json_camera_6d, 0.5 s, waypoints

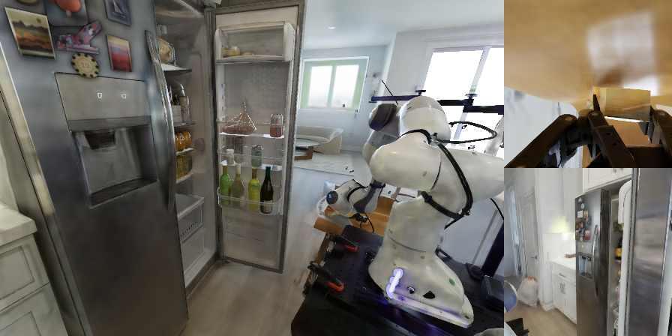R 637 299 1185, 71 46 54, -46 -27 84, 36. Camera 1254, 2 -95 -30
{"arm": {"position": [0.637, 0.299, 1.185], "rotation": [-0.531, 0.847, -0.020, -0.464, -0.271, 0.844], "gripper": 0.036}}

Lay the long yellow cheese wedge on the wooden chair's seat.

{"arm": {"position": [0.636, 0.298, 1.183], "rotation": [-0.535, 0.845, -0.015, -0.462, -0.278, 0.842], "gripper": 0.000}}
